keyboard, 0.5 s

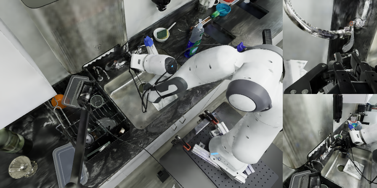R -87 822 625, -61 58 53, 43 81 -39, 19. Camera 1204, 0 89 45, 100 0 0

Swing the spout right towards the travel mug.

> a1 x1
